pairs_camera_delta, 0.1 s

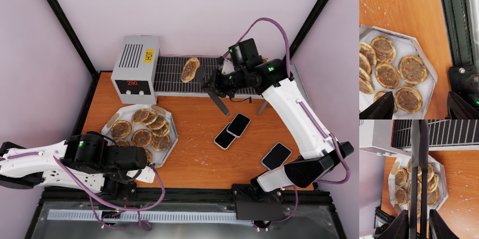R 95 -110 664, -59 5 80, 79 25 57, 17. L -147 161 637, 24 30 93, -25 94 -24, 50. Camera 851, -2 -52 -85

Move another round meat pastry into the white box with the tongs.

R: position x=-33 y=+40 z=-4 rotation rx=-5.1 ry=-10.7 rz=-2.2 grip=-6 | L: position x=+27 y=-8 z=-18 rotation rx=-2.5 ry=+3.8 rz=-0.4 grip=+1
